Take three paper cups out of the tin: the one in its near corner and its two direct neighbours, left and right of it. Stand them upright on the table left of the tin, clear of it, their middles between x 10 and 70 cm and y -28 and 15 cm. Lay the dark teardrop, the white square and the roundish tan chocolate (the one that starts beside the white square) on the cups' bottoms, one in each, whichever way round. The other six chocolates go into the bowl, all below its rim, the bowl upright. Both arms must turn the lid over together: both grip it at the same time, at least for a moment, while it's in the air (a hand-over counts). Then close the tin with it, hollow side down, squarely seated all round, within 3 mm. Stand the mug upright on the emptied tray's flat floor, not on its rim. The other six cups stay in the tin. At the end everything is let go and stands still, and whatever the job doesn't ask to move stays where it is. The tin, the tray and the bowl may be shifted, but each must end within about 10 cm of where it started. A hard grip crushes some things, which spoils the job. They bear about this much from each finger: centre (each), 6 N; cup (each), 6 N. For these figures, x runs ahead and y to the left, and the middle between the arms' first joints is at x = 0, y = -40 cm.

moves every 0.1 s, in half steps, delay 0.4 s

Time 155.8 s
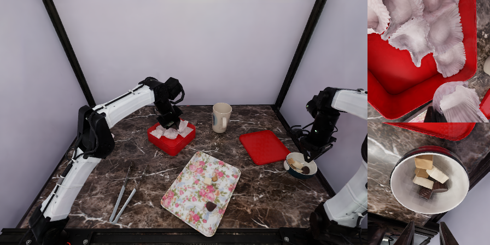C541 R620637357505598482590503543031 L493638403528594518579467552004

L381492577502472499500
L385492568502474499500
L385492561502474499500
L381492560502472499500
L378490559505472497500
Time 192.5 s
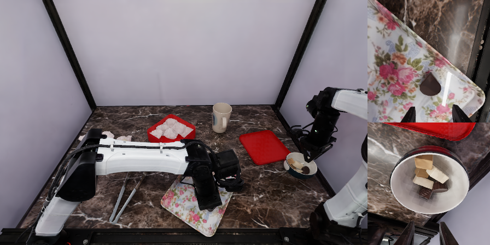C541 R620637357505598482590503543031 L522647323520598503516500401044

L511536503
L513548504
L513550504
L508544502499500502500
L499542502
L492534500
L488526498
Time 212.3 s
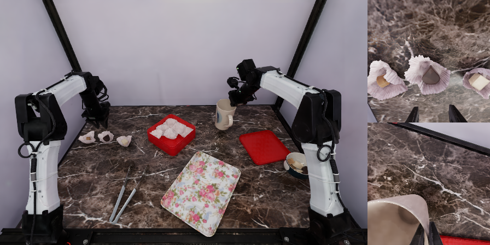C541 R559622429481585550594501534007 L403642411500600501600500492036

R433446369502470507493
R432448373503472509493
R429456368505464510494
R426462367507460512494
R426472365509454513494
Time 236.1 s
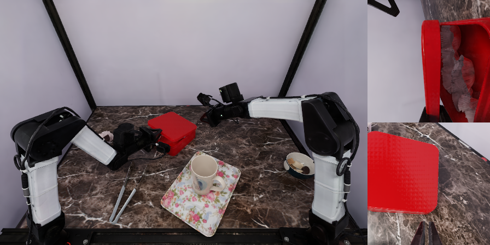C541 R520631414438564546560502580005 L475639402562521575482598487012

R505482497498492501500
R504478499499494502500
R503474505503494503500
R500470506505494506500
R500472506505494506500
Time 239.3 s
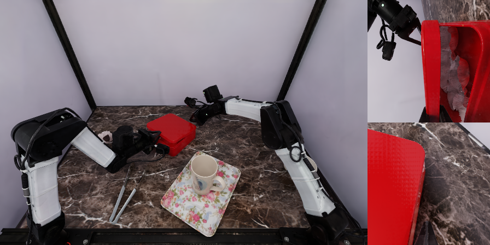C541 R509648431437568539554501584000 L474640400562522575486598484013

R501520496 L495524496492498506500
R503512497 L497518497494498505500
R504504501 L497516497494498505500
L497514497
L497512497
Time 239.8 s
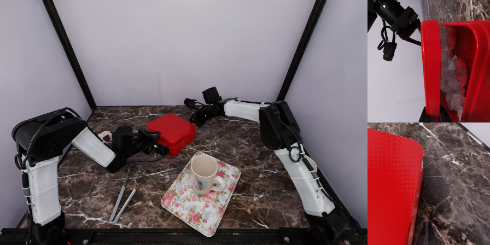C541 R509651431439568540556501583000 L473641400562523575485597483013

L497510497
L497508497
L498506499
L498506499
hold
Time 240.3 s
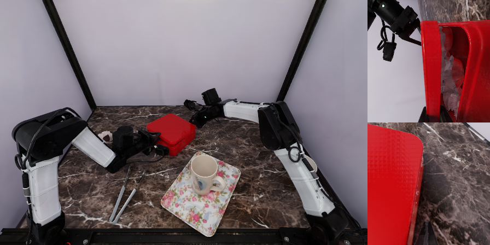C541 R509652431440569540556501583000 L473642400562524575484597481014

hold
hold
hold
hold
L498500499500500500508
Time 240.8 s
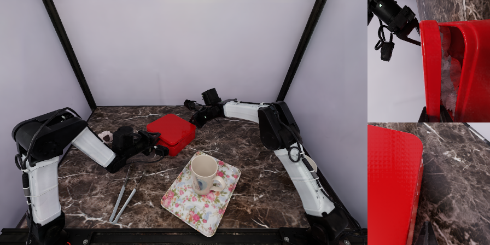C541 R509652431440569540556501583000 L473643400561525575484597481014

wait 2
L508484502506502495500
L508482502506502495500
L507484504506502495500
R495496496500500500490 L505484504506502495514
R490496493 L505486504506502495506
R487496488 L506488502
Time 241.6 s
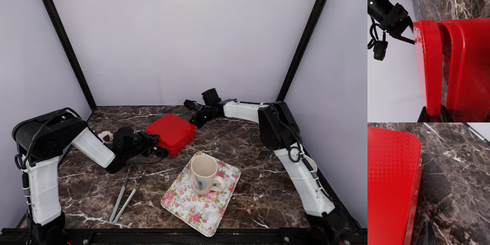C541 R509652431440569540556501583000 L472645399560529575482596478015

R486496483 L506494502
R488498484 L506492502
R491498487 L506492500
R497496491 L499490491
R499492496 L489488480
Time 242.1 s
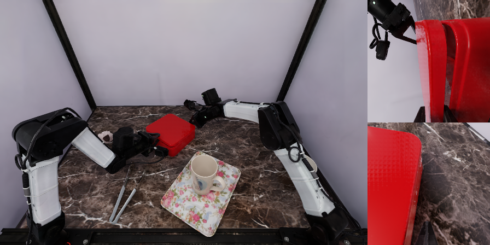C541 R508652431439569540556501583000 L472645399560527575482596479021

R501492496 L480490469
R499490498 L474492461498502499500
R497488495 L466478454496500501500
R493480496 L458466452491500501500
R493478496 L450462451481490494500
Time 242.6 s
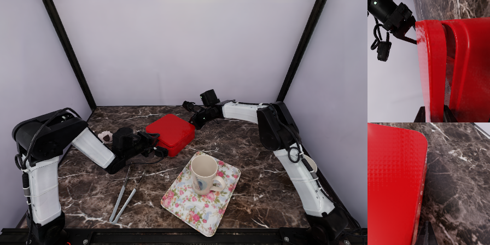C541 R507653429439569539555502583000 L471645398560526575483596480021

R492474498 L448462457472480487500
R492470498 L464472474453458469500
R492470498 L476480491438440456500
R494470498 L493482504431428446495
R496466501 L511474512429424439495
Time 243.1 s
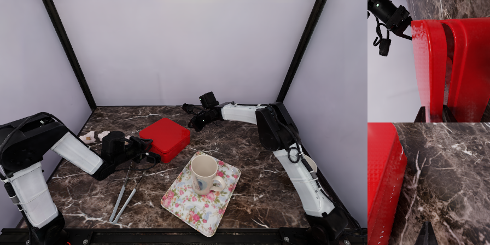C541 R507656428441571538556502583000 L463645388557537573480593469021

R511454505505498504500 L521464521432422435494
R526444510505498504500 L523462520432422435500
R542428500505498504500 L526466518430422435495
R550416486503496503500 L529476515427424438500
R565402472503496503500 L533484516428428441500
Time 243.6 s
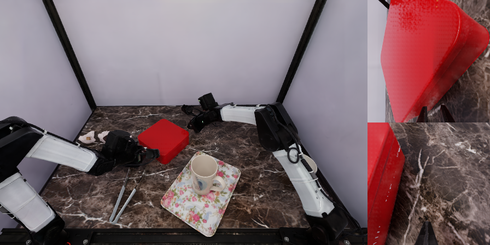C541 R506657427441571538556502583000 L459651384538563568515568428016

R569390460505496504500 L534484519432430442500
R562384448510496509514 L534470531453446448500
R553384441513498512505 L533458543472458456500
R541392427520500523505 L531450541490474465500
R533398420528502532500 L535444538502486471500
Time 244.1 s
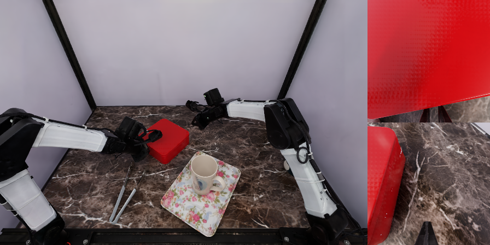C541 R513648425441570540557502582000 L461653385529581551558528423011

R529412406529504534506 L533442535512492474500
R523412404531506537506 L533442537515496477500
R518410405530508538506 L532440539517496478500
R515412402531508537500 L532442539517498480500
R517418403529508534500 L528444538518498482500
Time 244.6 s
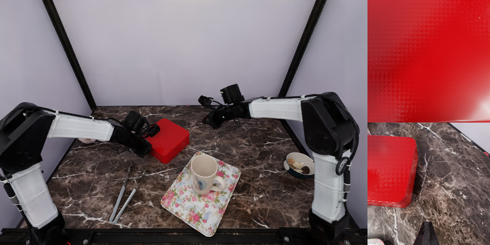C541 R526632407437563546560501580003 L461656385529588538576503435011

R523426404528510532500 L525448535517500484500
R520442420522508525500 L519460527514500488500
R517456432517506520500 L511470518511500491500
R508470467510504514500 L507476512508500494500
R505484489506504508500 L503484505505500497500
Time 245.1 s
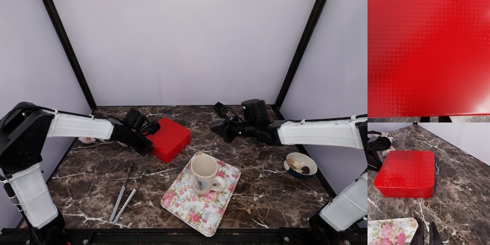C541 R531622384429544556562501578008 L464653388533586540577500436011

R502492507503504503500 L501492502
R502496507
R500498506 L497506497
R501498504 L495510494
R501498504 L496510493
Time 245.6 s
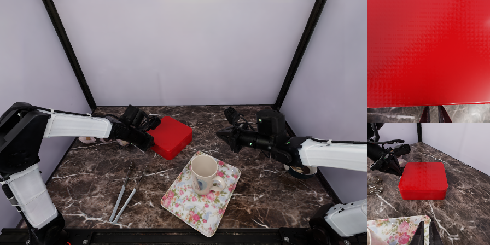C541 R533617374427534559563501578008 L465648391537582545577500437011

L496510493
L495510494
L495510494
L495510494
L495510494
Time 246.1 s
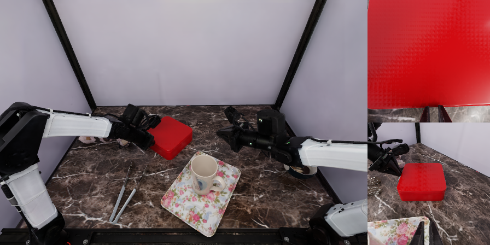C541 R533616375427533560564501577008 L466648391537581545577500437011

L497508495
L497508497
L499506498
L499506498
L499506498
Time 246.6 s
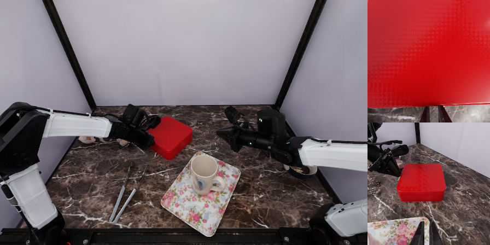C541 R533616375427533560564501577008 L465648391536582544577500437011

L499506498
L499504498
L499504498
L499504498
L499504498
L499504498
L499504498
L499504498
L499512496502502501500
L499520496502502499500
L499528496
L503526503
L509522511
L512524516502502499500
L518520522
L525512528
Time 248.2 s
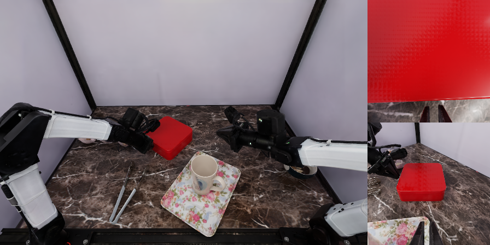C541 R533616375427533560564501577008 L464652389536583543577500436011

L534498540502502499500
L539484550507502498500
L539480551507500498500
L539484545
L540488541
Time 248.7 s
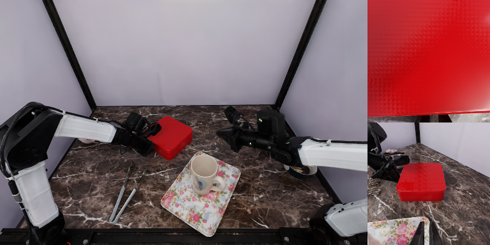C541 R533616375427533560564501577008 L465657390534584541577500437011

L540490539
L542490540
L542490540
L535488529503502497500
L525488520
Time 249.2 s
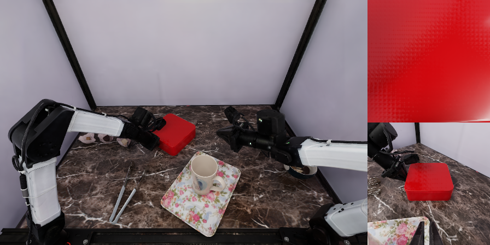C541 R533616375427533560564501577008 L470657398535584542577500437011

L507478498
L497470482500502500500
L489452474
L481434465499502502500
L481408467
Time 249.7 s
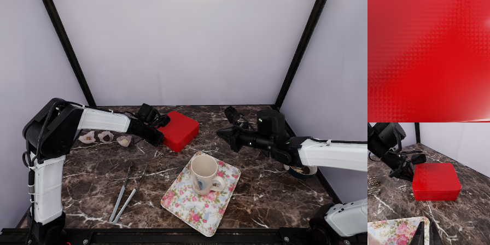C541 R533616375427533560564501577008 L474657402535583543577500436011

L482396469
L486402477505500497500
L491410487506500495500
L497432495506500495500
L503448503506500495500
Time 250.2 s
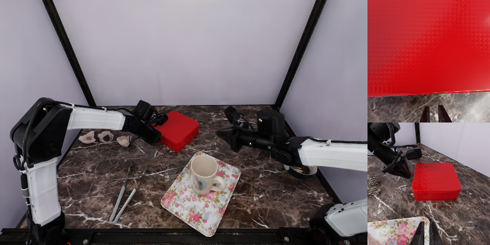C541 R533616375427533560564501577008 L471648398535584541577500436011

L505458506507500496500
L506460508507500496500
L507460511508500494500
L508458509508500494500
L507460511508500494500
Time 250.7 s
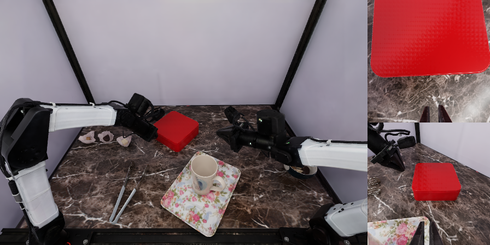C541 R533616375427533560564501577008 L469641395534585541577500436011

L506468508507500496500
L505484504
hold
L501510498
L501510498
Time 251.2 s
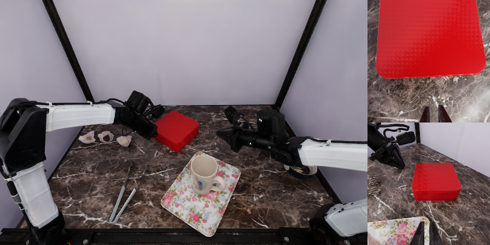C541 R533616375427533560564501577008 L470636396536582544577500436011

L501510498
L501508498
L501508498
L501508498
L501508498
L501508498
L501508498
L501508498
L500508500
L498508499
L498508499
L498508499
L498508499
R500500500500500500540 L498508499498500499540
R500500500500500500540 L498506499498500499540
R500500500500500500540 L498506499498500499540
R500500500500500500524 L500504500498500499520
R500500500500500500517 L500504500500500500514
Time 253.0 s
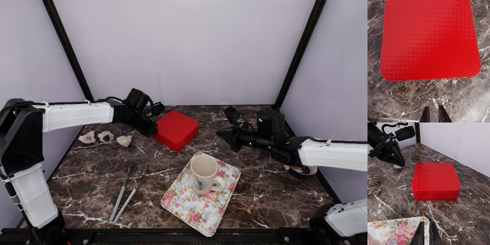C541 R533616375427533560564501577022 L470635396536582544577500436025

R500500500500500500505
hold
hold
L500496500
hold
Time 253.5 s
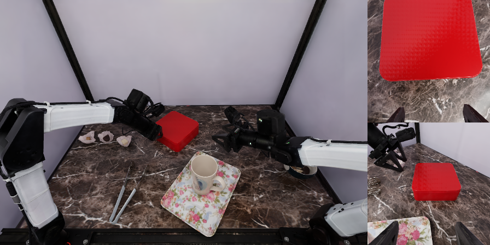C541 R533616375427533560564501577069 L470636396536582544577500436069

hold
hold
hold
hold
hold
L500496500
L500496500
L500496500
L500496500
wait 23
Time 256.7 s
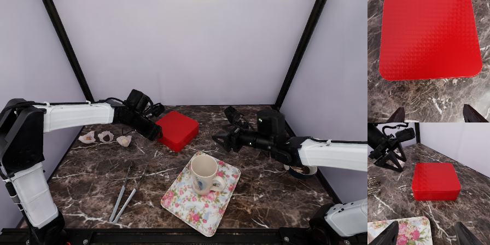C541 R533616375427533560564501577069 L470636396536582544577500436069

done
